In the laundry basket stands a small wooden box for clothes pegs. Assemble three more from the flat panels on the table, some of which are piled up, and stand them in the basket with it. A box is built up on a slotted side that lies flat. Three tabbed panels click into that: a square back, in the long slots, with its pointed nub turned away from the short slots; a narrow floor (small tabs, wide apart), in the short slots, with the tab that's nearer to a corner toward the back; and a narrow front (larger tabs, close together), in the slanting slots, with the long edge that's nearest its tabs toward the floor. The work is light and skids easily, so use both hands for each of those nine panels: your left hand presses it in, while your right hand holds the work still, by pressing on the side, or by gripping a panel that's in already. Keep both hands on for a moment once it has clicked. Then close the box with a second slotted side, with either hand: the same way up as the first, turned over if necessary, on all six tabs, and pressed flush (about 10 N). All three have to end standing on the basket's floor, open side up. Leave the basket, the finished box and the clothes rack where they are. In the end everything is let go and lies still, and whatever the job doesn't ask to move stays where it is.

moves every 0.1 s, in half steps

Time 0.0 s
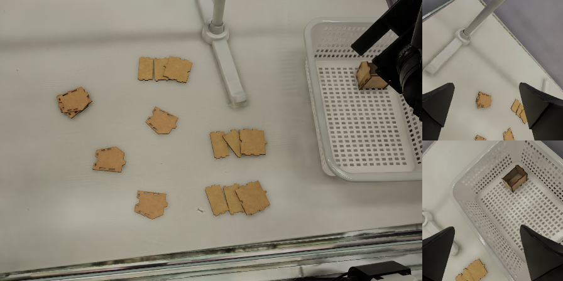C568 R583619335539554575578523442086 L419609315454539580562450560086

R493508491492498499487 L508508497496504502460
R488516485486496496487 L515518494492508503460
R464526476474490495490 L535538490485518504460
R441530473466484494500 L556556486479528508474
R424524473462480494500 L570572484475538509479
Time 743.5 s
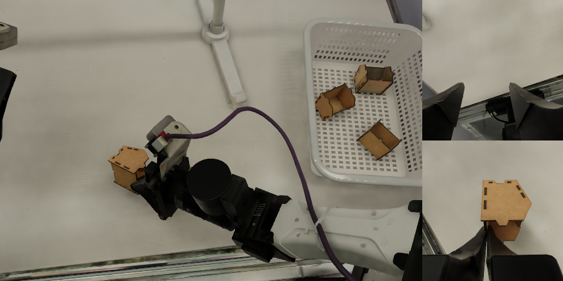C568 R483659291418537545556529578002 L427640302501598520595505470060

R602510489454508479499
R604508488452510479499
R604508484452510479499
R597508483454508479499
R592496486456510481499
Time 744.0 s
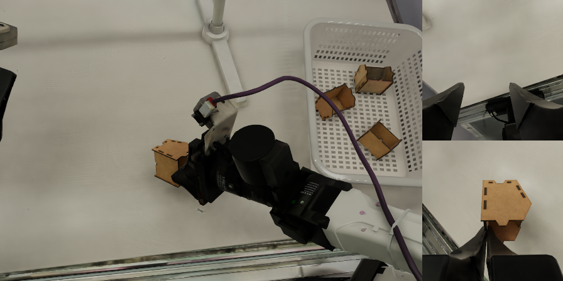C568 R501655294426553542566542563002 L427640302501598520595505470060

R588484490456510483499
R582482489457510485499
R586478489457510485499
R588482486458510483499
R584484483460510483499
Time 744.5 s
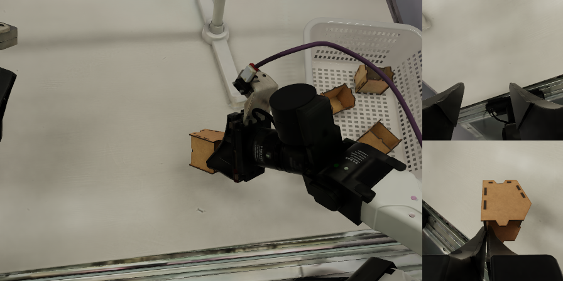C568 R516649300435565538575549545002 L427640302501598520595505470060

R587480482460510483499
R589478480460508483499
R585478481461508486499
R585478481462508484499
R583486479458508483499
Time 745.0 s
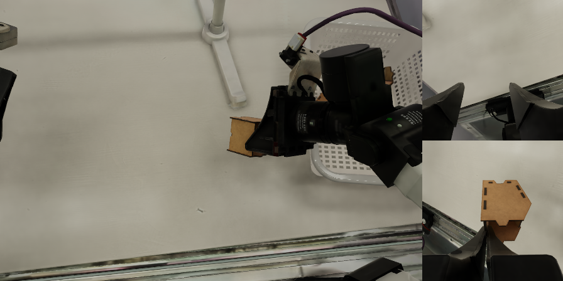C568 R530642304443574536582550529002 L427640302501598520595505470060

R579492477458508483499
R583492479460510483499
R585492479460512483499
R579492479460510483499
R581494481460512483499
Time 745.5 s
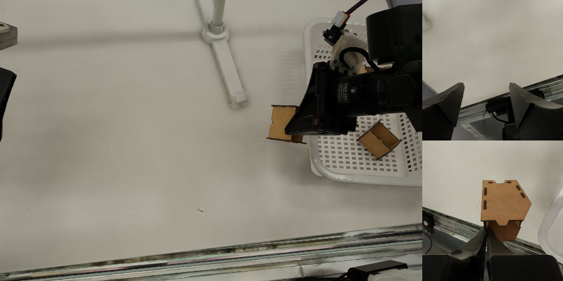C568 R546638310454584529589546509002 L427640302501598520595505470060

R583496479458512483499
R581498477460514483499
R587498480460516479499
R587498480460516477499
R583498479460516479499
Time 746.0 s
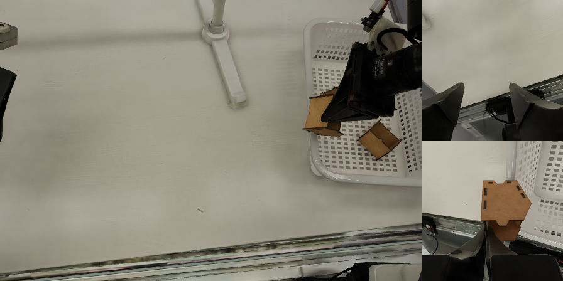C568 R562635315466592520592537489002 L427640302501598520595505470060

R584504487462520478499
R582508491462522478499
R572510490466522478499
R559532493468526476499
R549552491467532474499
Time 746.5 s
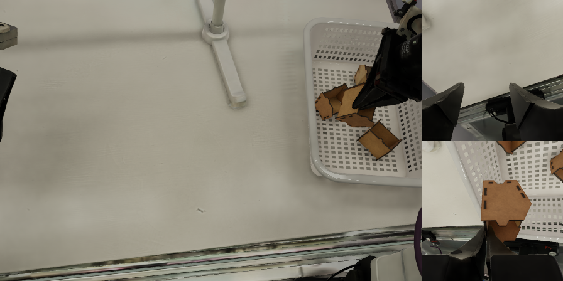C568 R576637322479597514593524472002 L427640302501598520595505470060

R534548486470528479499
R522566480468526478499
R511578473470526479499
R506582468468524478499
R500584464468520480499
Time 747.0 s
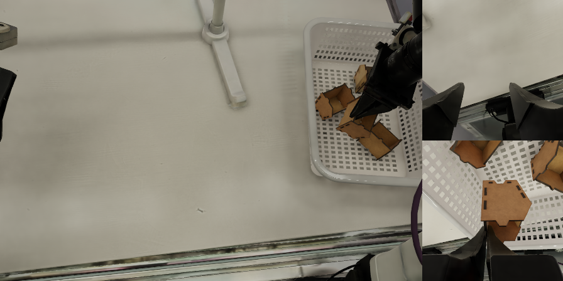C568 R580649323491599504589510456002 L427640302501598520595505470060

R495574469474514483499
R494564467476510485499
R496552465479508488499
R496544465479506490499
R496538461479504492499
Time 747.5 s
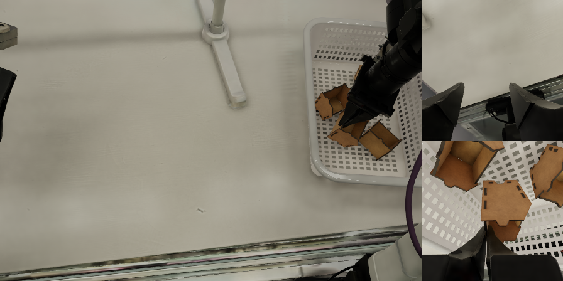C568 R579659323496600500587503450002 L427640302501598520595505470060

R495532459481502494499
R495530455479500494499
R493528455479498494499
R493526453479498494499
R493526451478498496499
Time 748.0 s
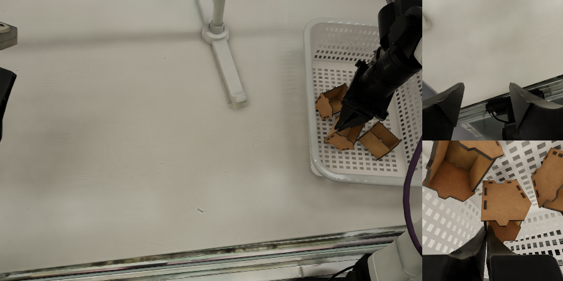C568 R579663323497600498586502450002 L427640302501598520595505470060

R495518451478498496499
R497512453480500496499
R497510457480500496499
R497508457482500496499
R497508455480498496499
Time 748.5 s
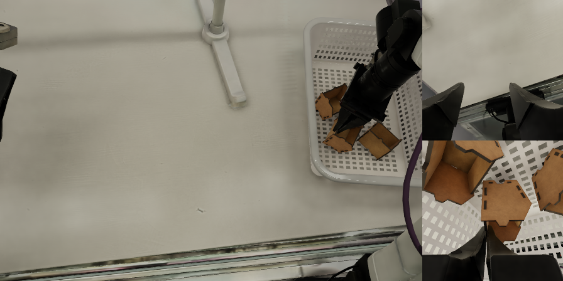C568 R579664322497600497586501450002 L427640302501598520595505470060

R497508455480498496499
R497506457482498496499
R498502466484500496499
R499500476490500499499
R501498488
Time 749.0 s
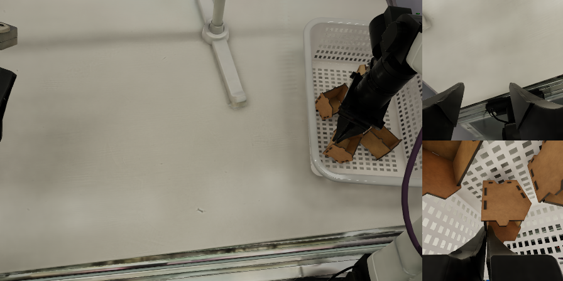C568 R578665317499599490587496450002 L427640302501598520595505470060

R500498496
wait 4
R500502504
R501504506
R501510506
R501516506
R502518504
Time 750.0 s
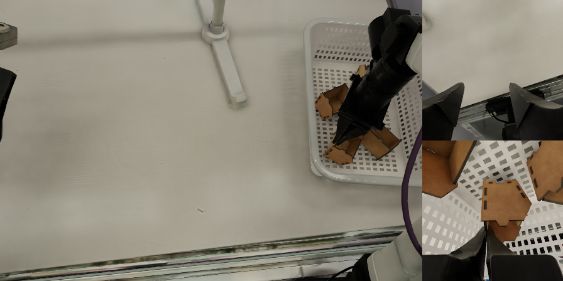C568 R578665316499599489587495450002 L427640302501598520595505470060

R502520504
R501514506
R501510510
R501508510
R501508510
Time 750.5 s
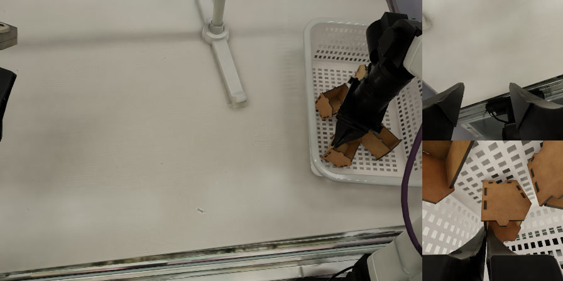C568 R578667316499599488587495450002 L427640302501598520595505470060

R501506508502500500521
R501506508502500500521
R501504508502500500518
R501502508
R501500506
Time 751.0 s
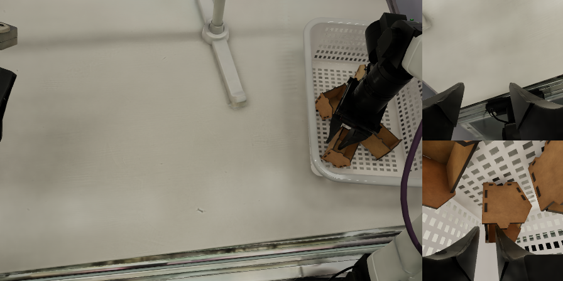C568 R578668316499599488587495450022 L427640302501598520595505470060

R500500504
hold
R500490496498500500500
R499482488494500499500
R500460484492500499500
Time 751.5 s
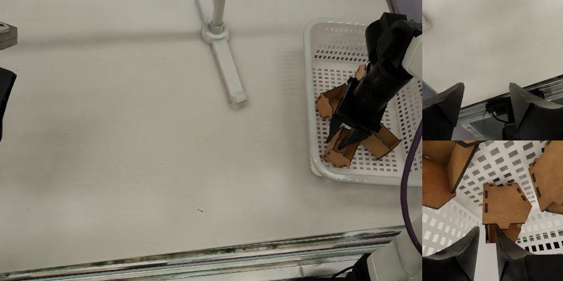C568 R578668316499599489587495450022 L427640302501598520595505470060

R500438482492500501500
R500416486
R500402486
R499396490500498500500
R499394494504498500500
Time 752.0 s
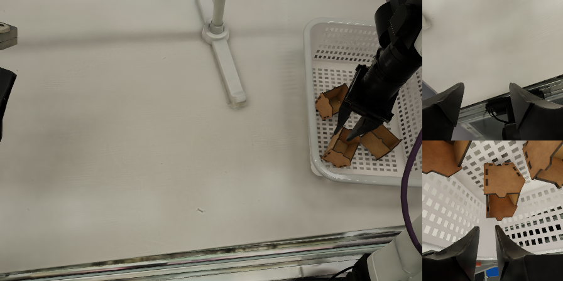C568 R578657317499599486587494450022 L427640302501598520595505470060

R491410493508490499500
R483426488510482499500
R465450472510468499500
R450462462512456499500
R439470455512448499500
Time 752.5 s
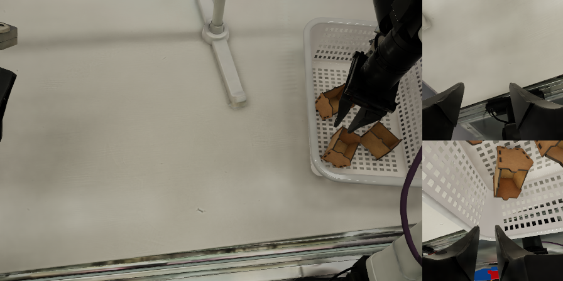C568 R573648316500600491593496462022 L427640302501598520595505470060

R436478446512444499500
R435484452512444497500
R440488457514446498500
R459488471512460497500
R466490476512466497500
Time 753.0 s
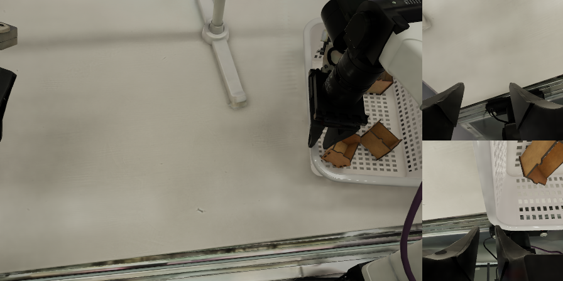C568 R561647307503600495600497493022 L427640302501598520595505470060

R474490481510470497500
R472490479510470497500
R474488479508474499500
R486488484508482501500
R489488487508486501500
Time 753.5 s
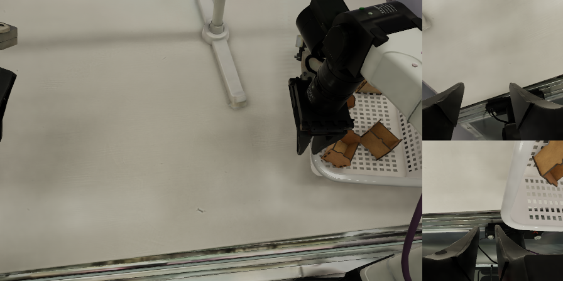C568 R556647304504600497600496507022 L427640302501598520595505470060

R489490487508486499500
R485488486508484499500
R483488486508484501500
R487488487508486501500
R493488489508490501500
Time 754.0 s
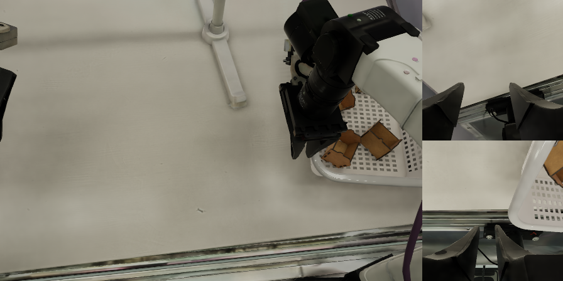C568 R554647302505600498599496514022 L427640302501598520595505470060

R495488489506490501500
R497488494506492501500
R499490494506494501500
R500490496506496501500
R500490496506496501500
R500490496506496501500
R500490496506496501500
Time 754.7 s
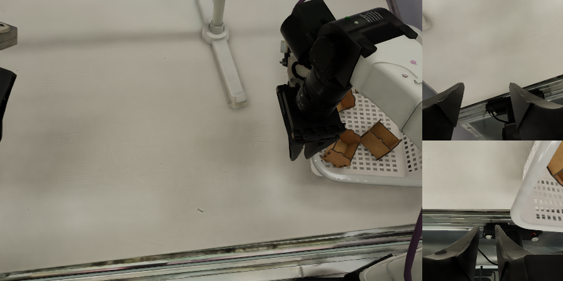C568 R553647302504600499599496516022 L427640302501598520595505470060

R500490496506496501500
R500492498
hold
hold
hold
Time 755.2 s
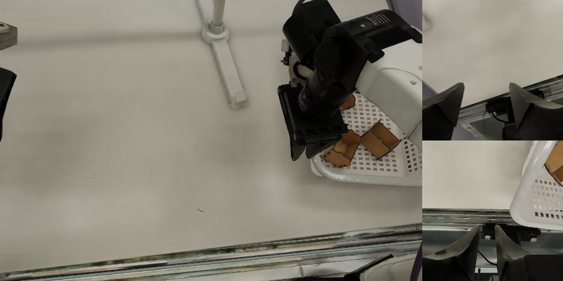C568 R553645301504600502598496517022 L427640302501598520595505470060

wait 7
R500508504
R497516510504500502500
R497532512
R498544514
R501550510
R505552509502500500500
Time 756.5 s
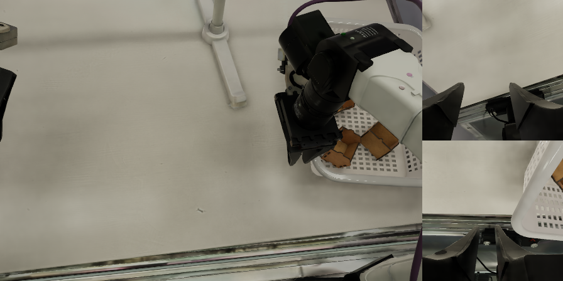C568 R553652301504600501598496518022 L427640302501598520595505470060

R508544505500500500500
R509534505500498500500
R515520508500496500500
R517512508500494500500
R523506507
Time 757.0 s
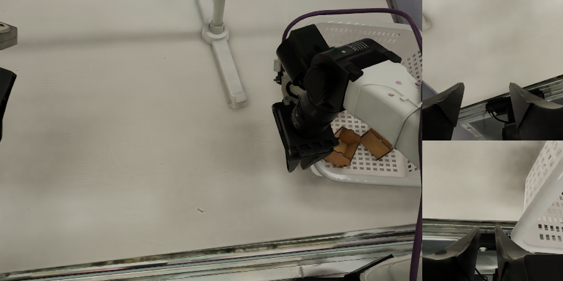C568 R555657300505600501598495522022 L427640302501598520595505470060

R530504505500494500500
R532502504500494500500
R534498504502492500500
R532496504502494502500
R530494503504494502500
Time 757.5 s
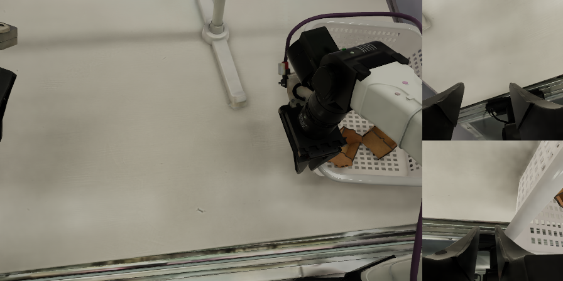C568 R559658300505600500596496526022 L427640302501598520595505470060

R524492505
R520492504
R516492504
R515494506
R513494506
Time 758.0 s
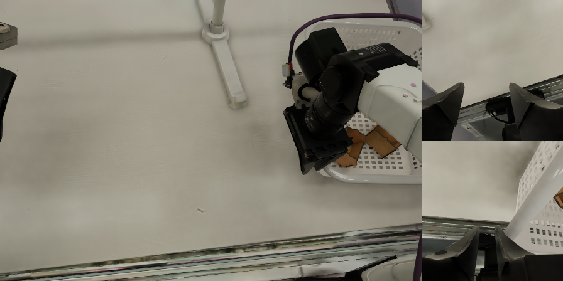C568 R561658300504600500596496528022 L427640302501598520595505470060

R509494505
R508494505504506500500
R502494502504506500500
R496494502504506500500
R492494499
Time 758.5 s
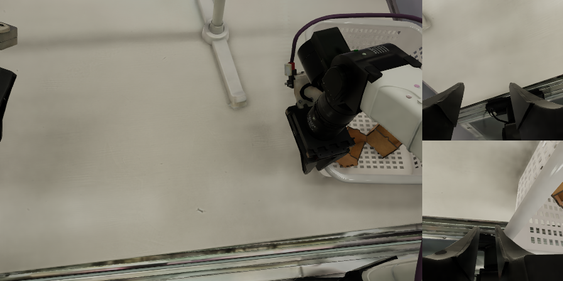C568 R562658300504600501596496528022 L427640302501598520595505470060

R488496499502502500500
R490496499
R492496499
R492496499
R490496499
R490496499
R492496501
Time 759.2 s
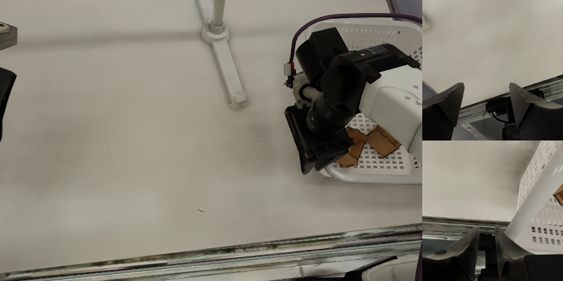C568 R561658300504600501596495527022 L427640302501598520595505470060

R496498502
R498498502
hold
hold
hold
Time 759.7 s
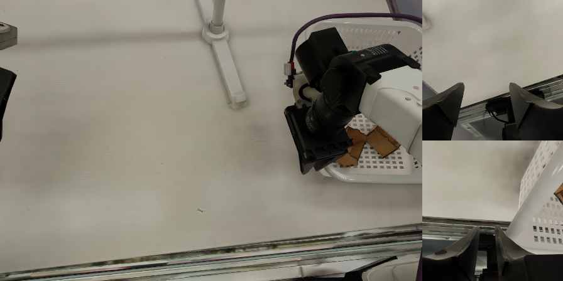C568 R561657300504600501596495526022 L427640302501598520595505470060

hold
R492494501502498502500
R486490502506498505500
R468474502513492508500
R451460505521488512500
R435446507528482515500
R424436510534482516500
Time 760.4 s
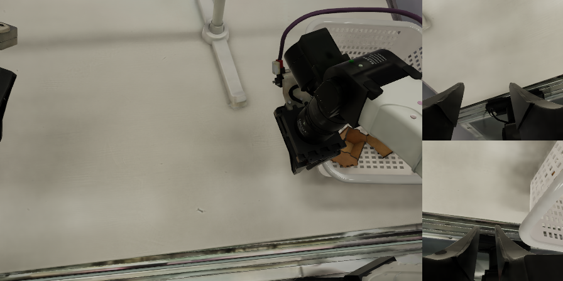C568 R554652299500599511594497534022 L427640302501598520595505470060

R418430513538480516518
R418430513538480516518
R428438514535482514513
R436446513531486512500
R454462515521490508500
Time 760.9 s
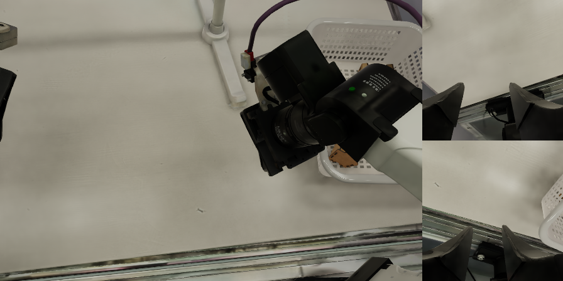C568 R540642298488595529588497547039 L427640302501598520595505470060

R468472515515494508500
R482482516511500505500
R488486517509502505500
R488488515508500505500
R490488515506500505500
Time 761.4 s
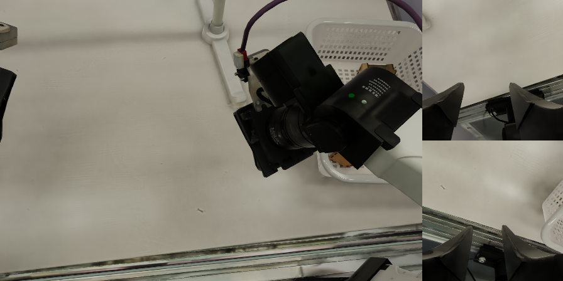C568 R538640298486594532587496549039 L427640302501598520595505470060

R490490515506500503500
R490490515506500503500
R492492513506500503500
R495496509
R497500506
hold
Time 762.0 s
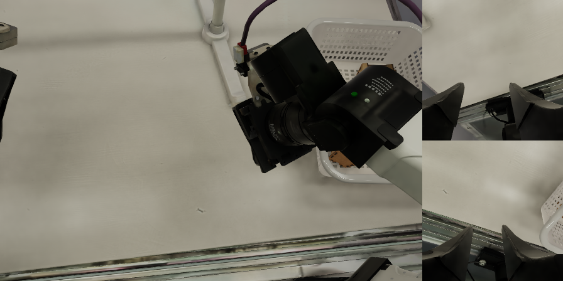C568 R537638300485592535587496549039 L427640302501598520595505470060

hold
hold
hold
hold
hold
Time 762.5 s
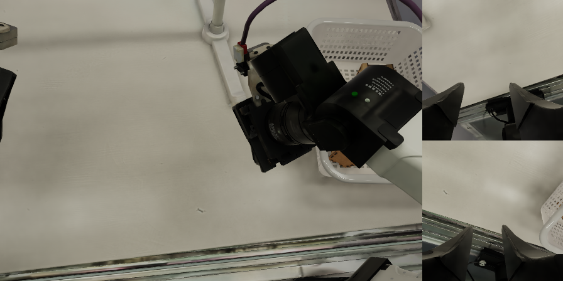C568 R537638300484592535587496548039 L427640302501598520595505470060

hold
hold
hold
hold
hold
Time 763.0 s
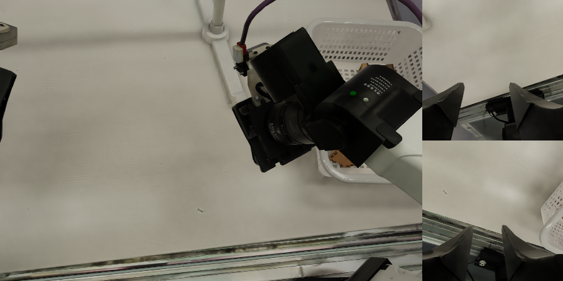C568 R537639300485592535587496548039 L427640302501598520595505470060

hold
hold
hold
hold
hold
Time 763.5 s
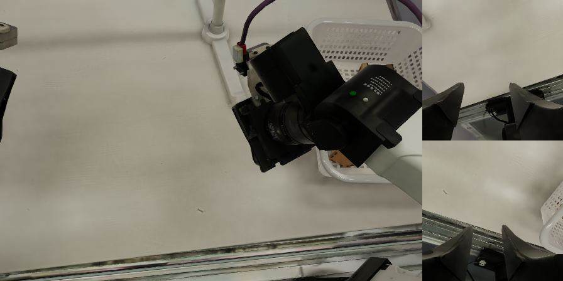C568 R537639300485592535587496548039 L427640302501598520595505470060

done
